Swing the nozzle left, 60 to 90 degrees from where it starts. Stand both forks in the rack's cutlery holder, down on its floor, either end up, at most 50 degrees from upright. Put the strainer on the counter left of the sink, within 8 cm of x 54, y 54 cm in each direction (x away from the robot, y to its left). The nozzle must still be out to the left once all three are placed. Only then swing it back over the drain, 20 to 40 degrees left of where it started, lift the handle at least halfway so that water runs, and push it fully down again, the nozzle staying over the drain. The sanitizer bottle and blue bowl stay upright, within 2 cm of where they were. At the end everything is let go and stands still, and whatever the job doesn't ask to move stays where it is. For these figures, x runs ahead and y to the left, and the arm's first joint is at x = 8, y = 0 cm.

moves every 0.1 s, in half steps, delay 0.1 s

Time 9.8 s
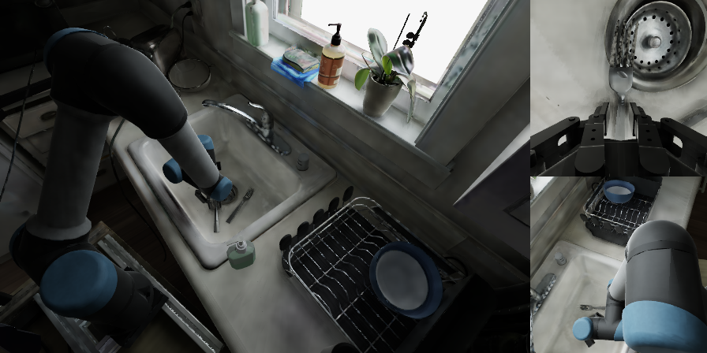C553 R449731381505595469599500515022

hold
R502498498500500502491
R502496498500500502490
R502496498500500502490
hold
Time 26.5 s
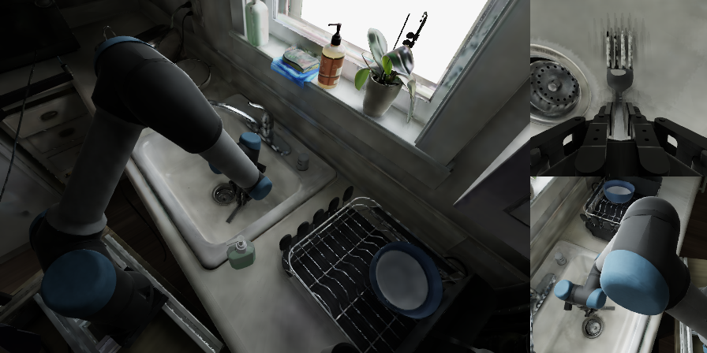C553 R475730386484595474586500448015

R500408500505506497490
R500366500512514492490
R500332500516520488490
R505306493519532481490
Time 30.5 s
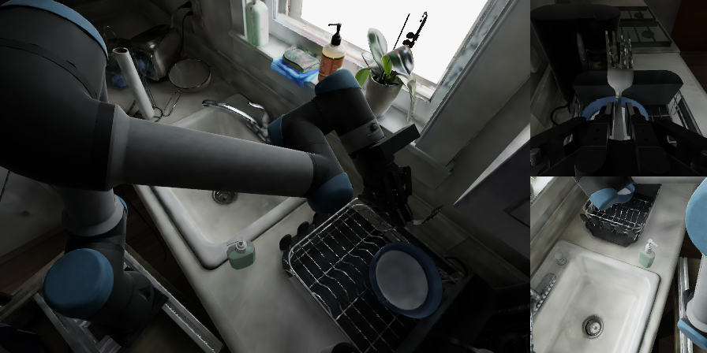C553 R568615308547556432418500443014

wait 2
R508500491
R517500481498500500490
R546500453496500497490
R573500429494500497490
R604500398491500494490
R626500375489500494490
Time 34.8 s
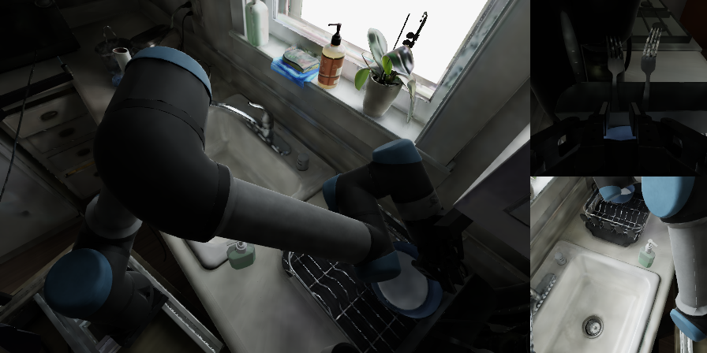C553 R591634287545560434418498442024

R330410646513482506500
R323426647514472512500
R320440646513464516500
R315458648515450521500
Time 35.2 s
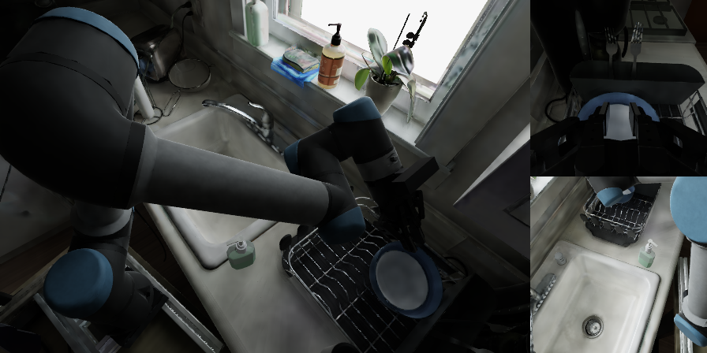C553 R574625302547564440422498437024

R311472647514440525500
R309486647515430529500
R307494646515424531500
R305502646515420533500
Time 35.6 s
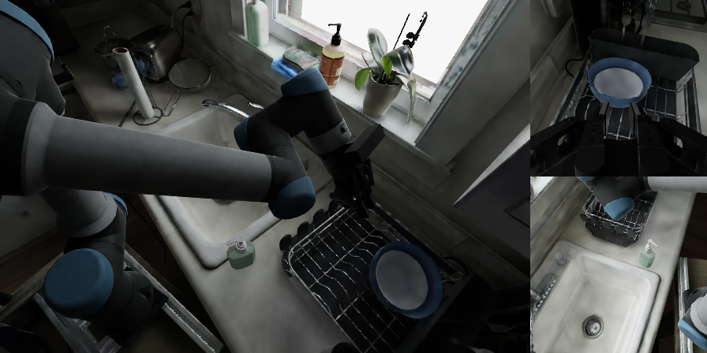C553 R549622322553574458442495418024

R305506646515416533500
R306518644515414533500
R308528644513412535500
R312548645508408536500
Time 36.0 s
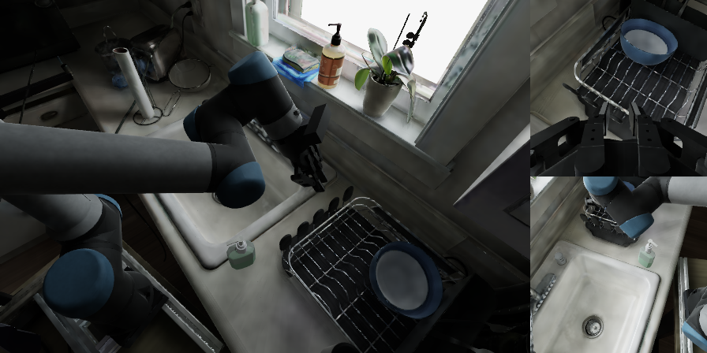C553 R529623337553582478470494405024

R316562644504406535500
R324584641500402535500
R333600638498400534500
R344620632494398534500
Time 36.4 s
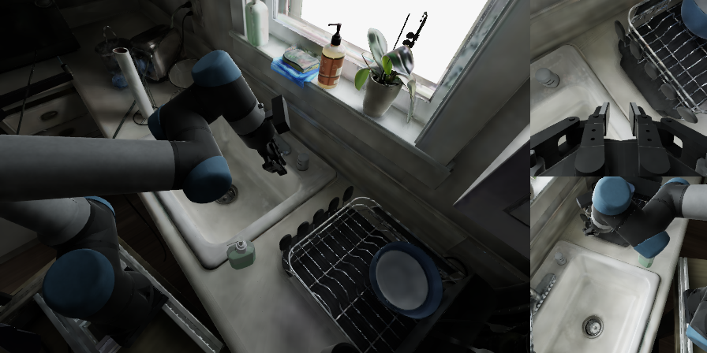C553 R508631354544590499509495401024

R355636628490398533500
R364650623487398532500
R370660620485398530500
R375666617483398530500
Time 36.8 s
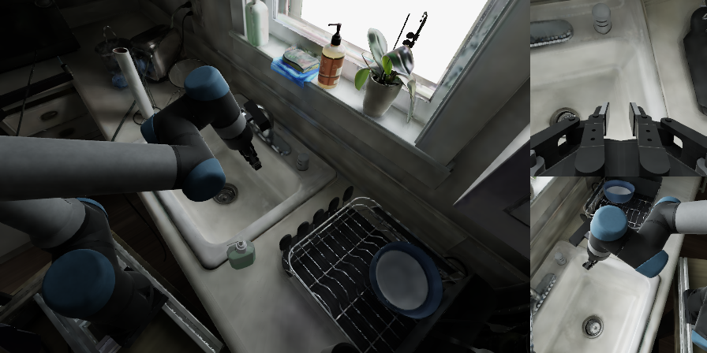C553 R491646370528595511550496413024

R377670615483398530500
R382676612483398528500
R385678609483398528500
R396686600486402524500
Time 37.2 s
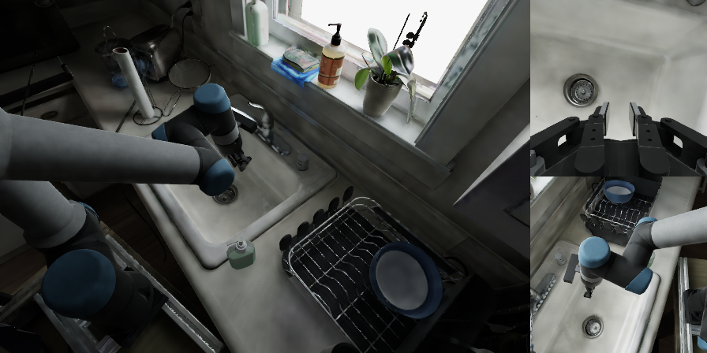C553 R475670385509599512584499446024

R403692593486404522500
R418702580488410520500
R428710569489416516500
R442704553492426513500
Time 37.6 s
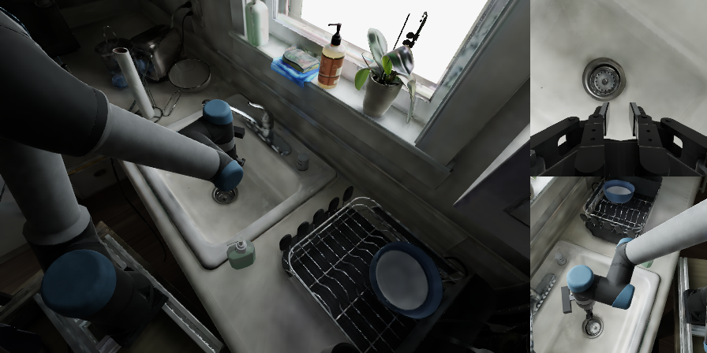C553 R464693395495600507598506482024

R455696541494434509500
R469658529497450508500
R478624523499462506500
R485580516499476504500
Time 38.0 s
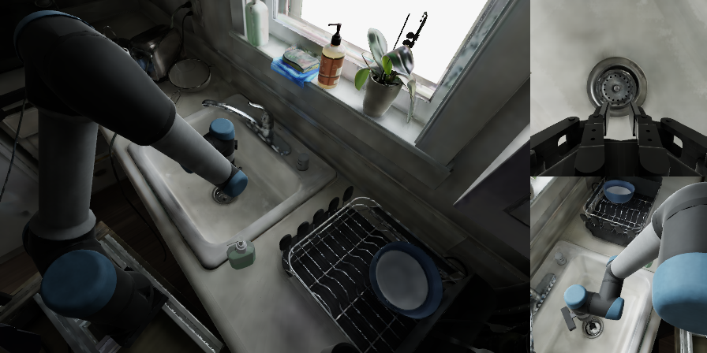C553 R459713399490599503599510505024

R492546511500486502500
R495524507500492500500
R497510506
R499504506
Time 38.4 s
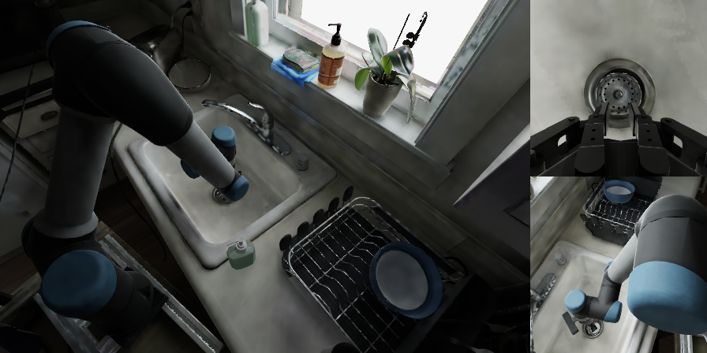C553 R458721400489599502599511512024

R499500506
R499498506
R499498504
hold
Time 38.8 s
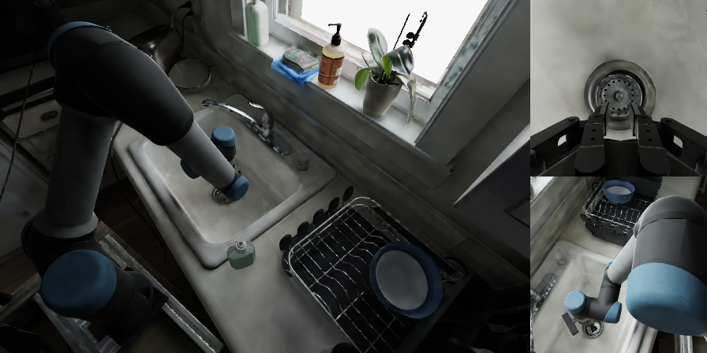C553 R458721401489599502599511513024

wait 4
R500514498
R499530496
R495562495
R491588492
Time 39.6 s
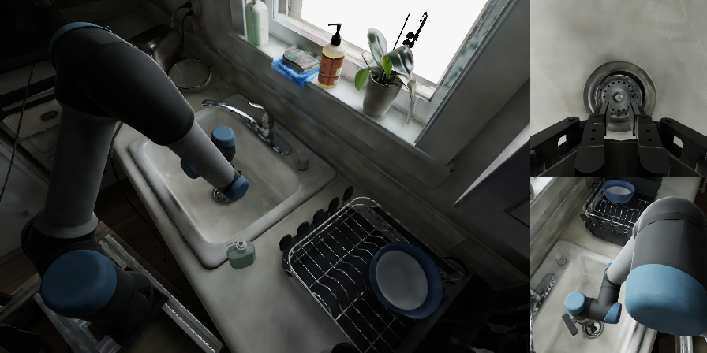C553 R458722401489599502599510514024

R489598492
R489598494
R491580494
R492562497
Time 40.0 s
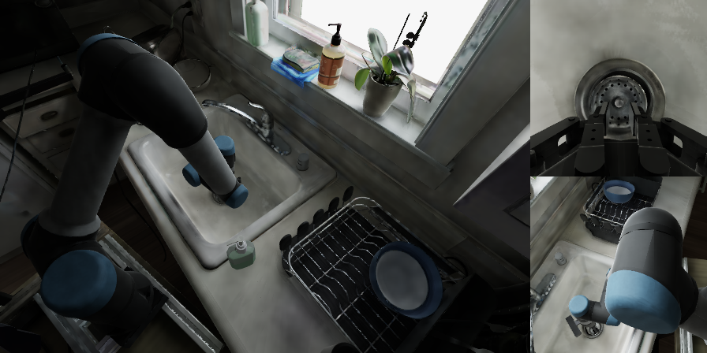C553 R457733400489599502599510513024

R494546499
R494536499
R496524499
R496516499
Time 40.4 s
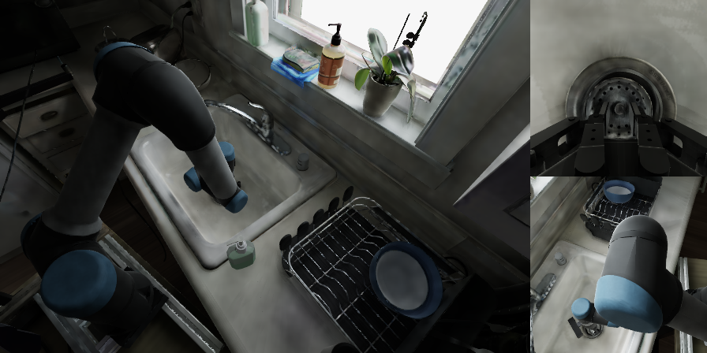C553 R456739400489599502599510513024

R498510500500500500476
R498506500500500500476
R498504500500500500476
hold
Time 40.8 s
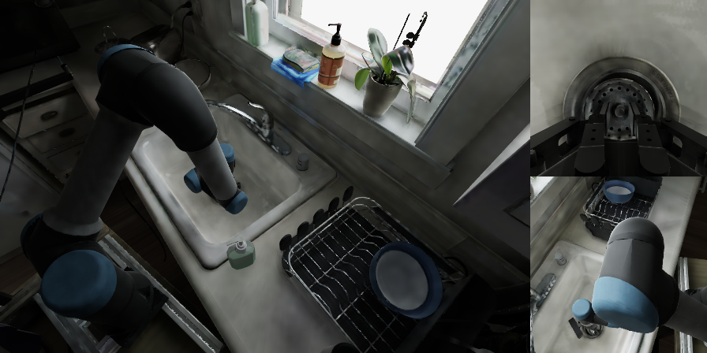C553 R456740400489599502599510513017

R498500500500500500488
R498500498500500500488
R498486498500500500488
R498472498
R498446498
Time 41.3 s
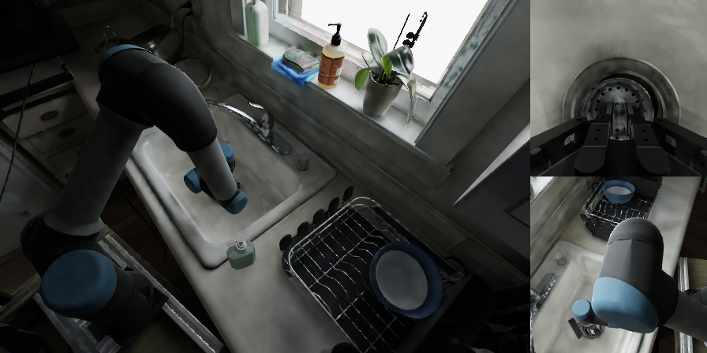C553 R456740400490599502599510513012

R498424498500498500490
R492398501502492500490
R484378501504484499490
R471348501509472497490
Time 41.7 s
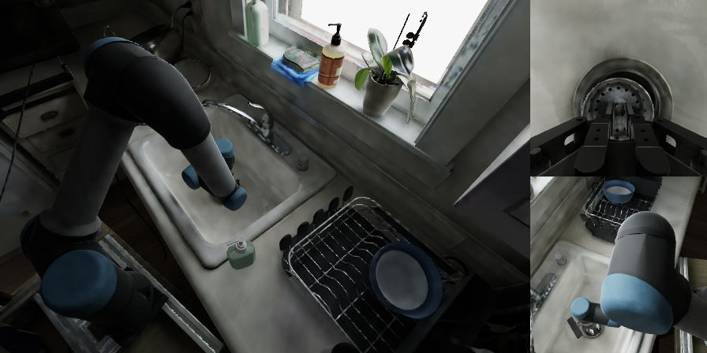C553 R455731400490599502598510515012

R459322503511460496490
R448300506513452494490
R440288506515446494490
R423286513517438497490
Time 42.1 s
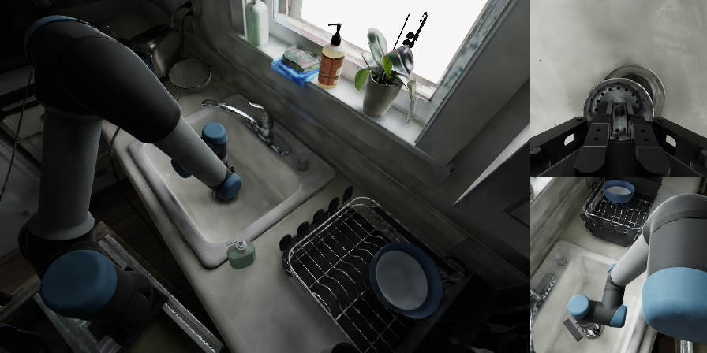C553 R452714401491599505596508529012

R408290519516432499490
R383310533518422503490
R361326544517416505490
R338360560517410509490
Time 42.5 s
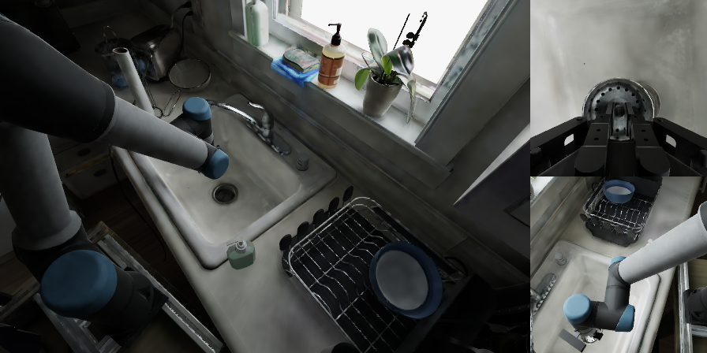C553 R442689404490599509584504554012

R320386573516406513490
R308414584513404516490
R299432588513402518490
R296444592511402518490
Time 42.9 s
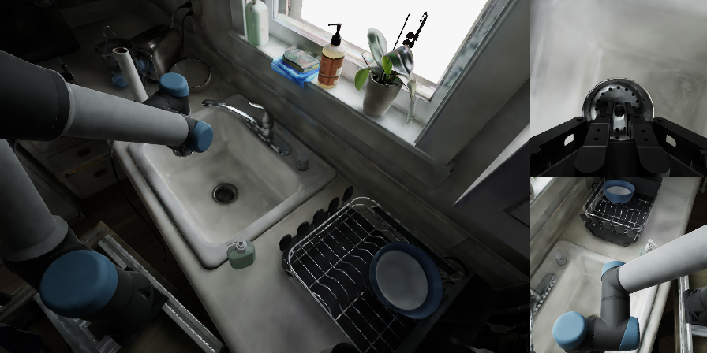C553 R421676412481598509558503582012

R294452591511402520490
R310458584509410518490
R325464576507418517490
R362472560506436513490
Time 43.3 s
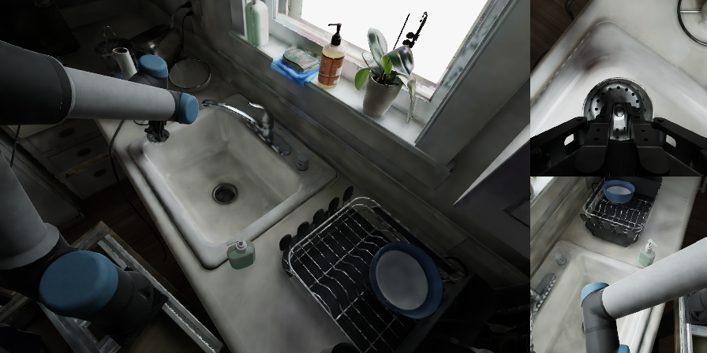C553 R398670423471596504521502598012

R393478545504452511490
R430484529503470507490
R459490515501482504490
R479492507502490502490
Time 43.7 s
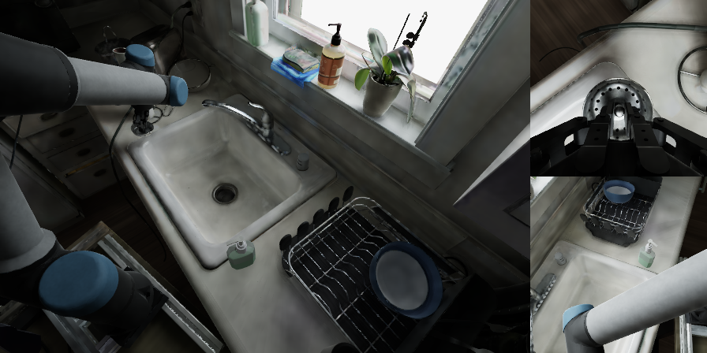C553 R383667430466594499498500600012

R489496502
R494496499
R496496499
hold
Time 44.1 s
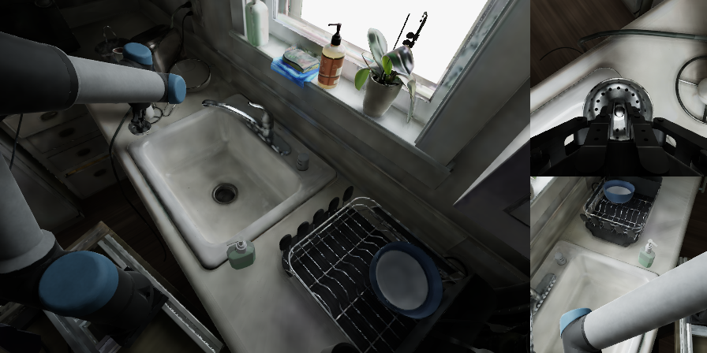C553 R382667430466594499496500600012

hold
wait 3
R491500507
R482502513
R450508532501496496490
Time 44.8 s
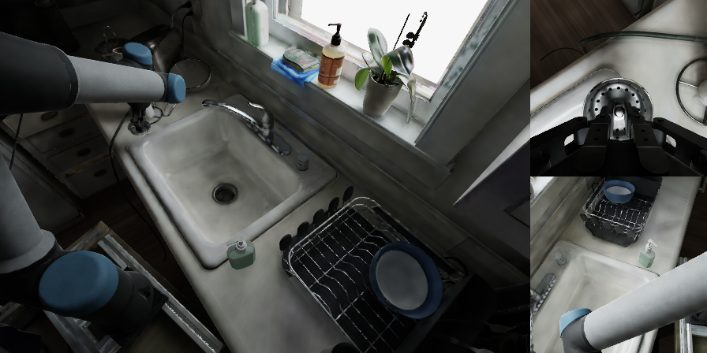C553 R381667430466594498495500600012

R423516550501494496490
R405526561499492494490
R394534565499492494490
R410552556499492494490
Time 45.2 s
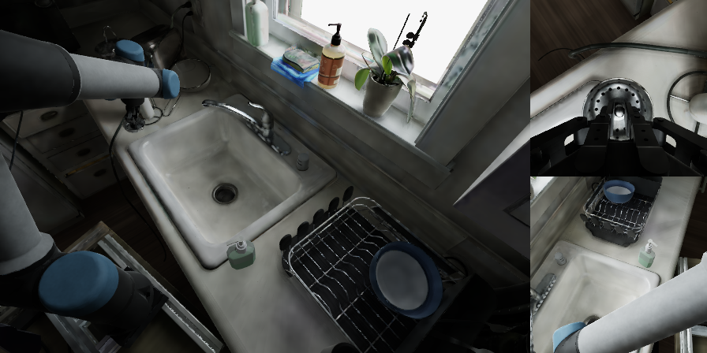C553 R372668436467594498493500600012

R428568545499494496490
R450570530
R470566519
R484556512
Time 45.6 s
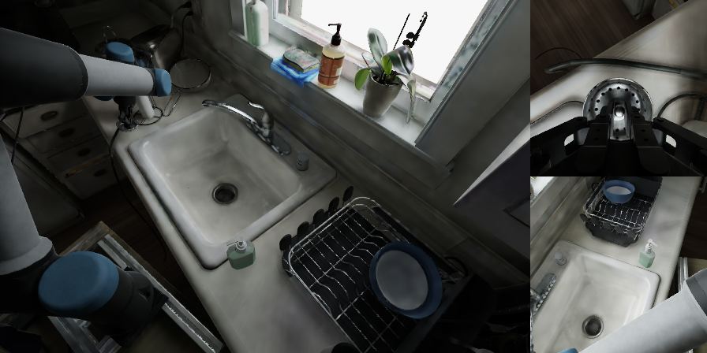C553 R364674441469595497490500600012

R493548505
R498534502
R500524500
R500518498500502500514
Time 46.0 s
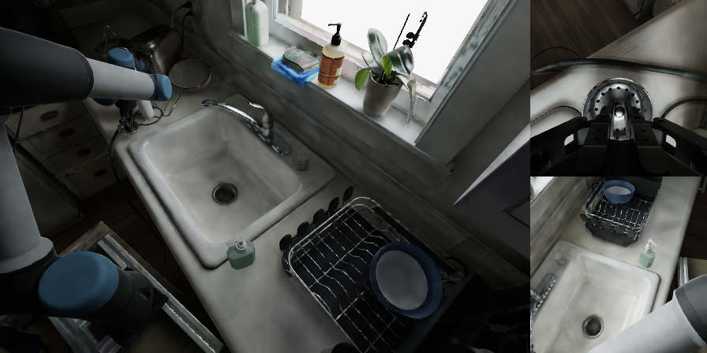C553 R362679442469595497490500599012

R500514498500502500511
R500512498500502500511
R500510498498500500511
R500508498
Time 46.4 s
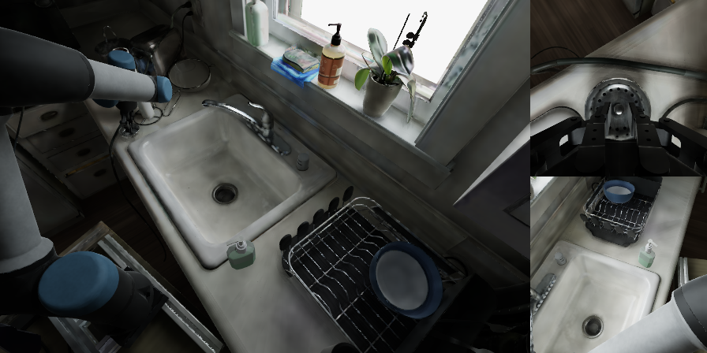C553 R362680442469595497490500600022

R500504498
hold
hold
hold
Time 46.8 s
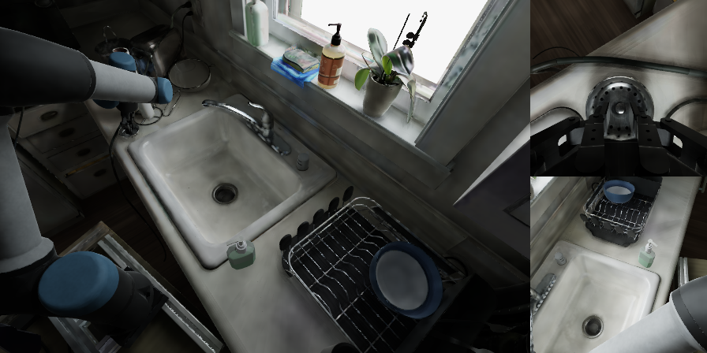C553 R362681442469595496490501600023

R502496502
hold
hold
hold
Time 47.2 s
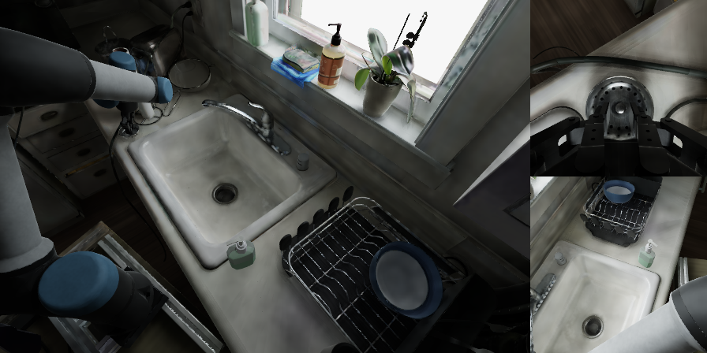C553 R363681442469595496490501599023

hold
R506484501
R510470502
R534444502502508498500
R558420504503516496500
R602408507501536494500
R638404509500552490500
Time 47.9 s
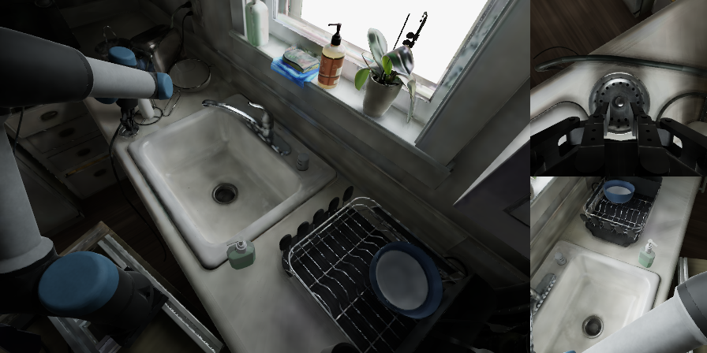C553 R367674443470595498494500600023

R671410522498568488500
R693418534496578485500
R706430553493582483500
R711440570491584482500
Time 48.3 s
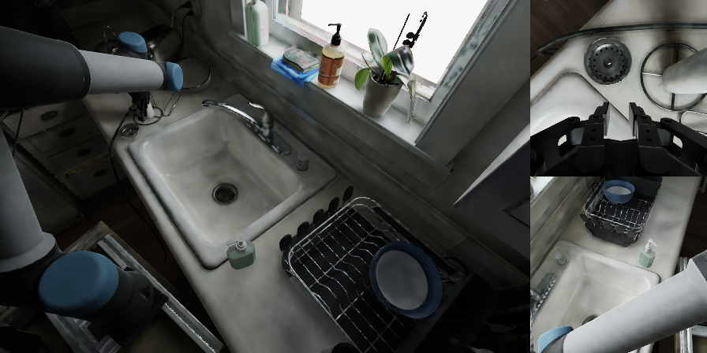C553 R384665445474597504517501599023

R713446584491586480500
R714452592489586480500
R718458589487586480500
R721464583487588482500
